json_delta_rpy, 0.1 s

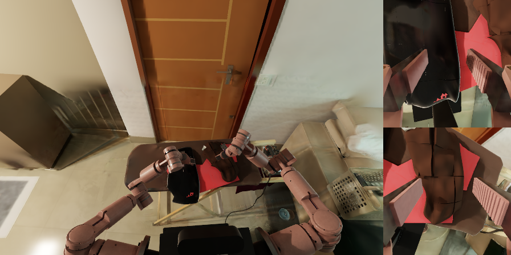R 473 -186 191, 46 -8 -89, 34 -91 26, 65. L 445 43 140, 25 -23 -94, -5 -97 23, 52. Camera -58 46 1129, 62 -4 -78, -7 -100 -1

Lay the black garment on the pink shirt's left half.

{"right": {"position": {"x": -6.0, "y": -1.0, "z": 6.9}, "rotation": {"roll": -0.1, "pitch": 0.2, "yaw": 0.2}, "grip": 1.00}, "left": {"position": {"x": -6.0, "y": 14.8, "z": 14.9}, "grip": 0.89}}
